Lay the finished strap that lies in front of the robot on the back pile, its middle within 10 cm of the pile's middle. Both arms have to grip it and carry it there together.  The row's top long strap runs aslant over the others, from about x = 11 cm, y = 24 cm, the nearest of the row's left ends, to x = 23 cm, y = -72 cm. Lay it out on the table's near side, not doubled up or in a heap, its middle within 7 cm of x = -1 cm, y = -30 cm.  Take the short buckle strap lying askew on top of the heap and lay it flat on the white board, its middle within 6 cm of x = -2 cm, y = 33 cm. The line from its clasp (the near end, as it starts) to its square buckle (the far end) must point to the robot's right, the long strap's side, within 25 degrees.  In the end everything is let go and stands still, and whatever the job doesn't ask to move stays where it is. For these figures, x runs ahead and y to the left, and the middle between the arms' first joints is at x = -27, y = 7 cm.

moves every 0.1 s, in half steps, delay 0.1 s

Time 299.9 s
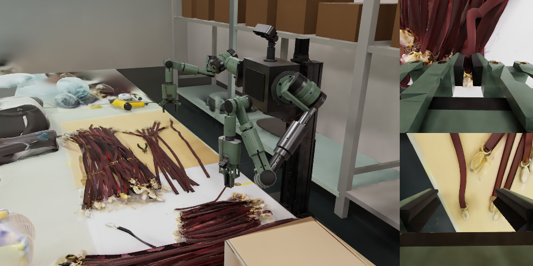C521 R449701880500600499401500489074e520633906 L532691602501600501429500570010e564669576

L491416496500512500491
L475400498502522501491e423408468
Re500500500 L482440498500514500491e468424450
L480446494499518502491
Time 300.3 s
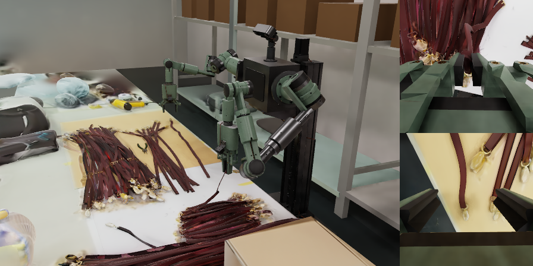C521 R449701880500600499401500489074e520633906 L529674601500600500437500577010e552656571

L485464497499514502491
L493484500e494478487
Le504490486
hold
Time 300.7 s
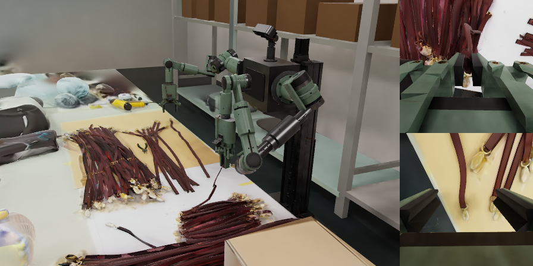C521 R449701880500600499401500489074e520633906 L527670601501600500442500581010e549649568

L489496524503510499491e486494510
L463480591508534503491e447474539
L442460673514564504491e403442577
L445440733513590506491e375408611
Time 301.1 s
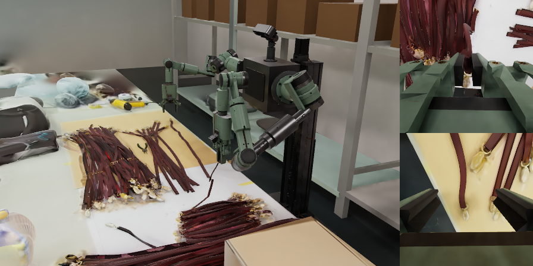C521 R449701880500600499401500489074e520633906 L522667614500600504458496590010e542644574

L473428763508600506491e371374642
L511432765501602506491e388352661
L540448739493594507491e418344666
L554470690487578506491e452354655
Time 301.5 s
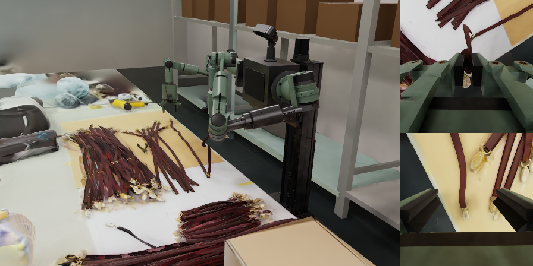C521 R449701880500600499401500489074e520633906 L521653674502600507537493593010e518617605

L550488634487556506491e478384623
L532496574491532503491e493428575
L513500528496512502491e500472529
L502500504
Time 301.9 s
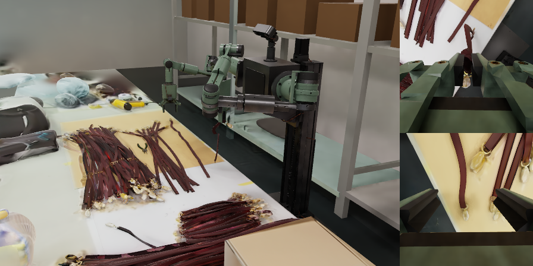C521 R449701880500600499401500489074e520633906 L529652694501600500562499578010e513599625

hold
hold
hold
hold
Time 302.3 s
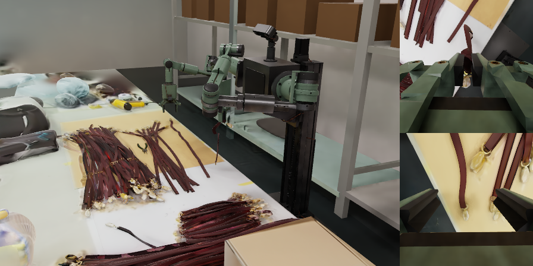C521 R449701880500600499401500489074e520633906 L529652694501600500562499579010e513599625

L496506492501500498491e499506487
L486524471504500493491e502528453
L474548442509498489491e509556407
L471576411512496486491e524584367
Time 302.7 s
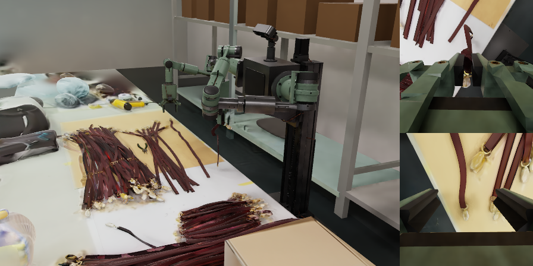C521 R449701880500600499401500489074e520633906 L526656687504600504562494578010e516606614

L478602382513496484491e546600341
L498622359511496483491e576608325
L525634341507494483491e606602323
L553636334503496481491e631586330
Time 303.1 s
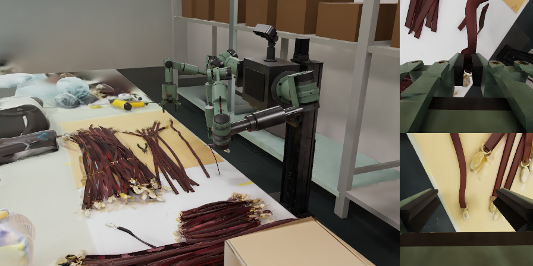C521 R449701880500600499401500489074e520633906 L524677663514598511560483578010e526622586

L578626336502498482491e646564347
L596608350498498484491e647542370
L597586373497500486490e632522400
L583560404498502489490e603506429
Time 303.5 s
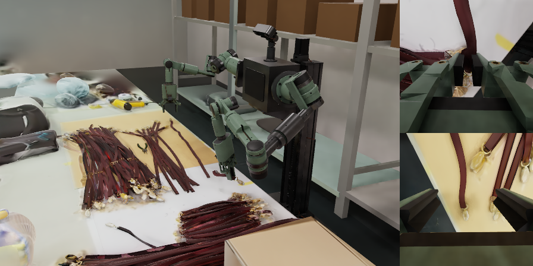C521 R449701880500600499401500489074e520633906 L539701631525596512558476578010e553635556

L553534442498500492490e563500460
L522512478e523500487
L505502496
hold
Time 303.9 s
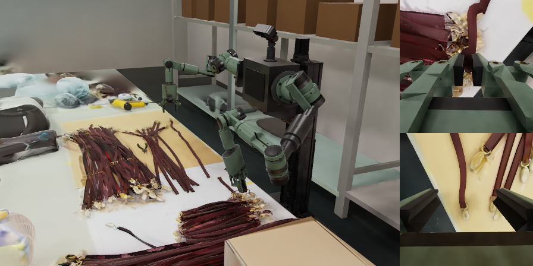C521 R449701880500600499401500489074e520633906 L549707620530595510557474578011e566635548

hold
hold
L500512500e502506501
L500536500e508516503
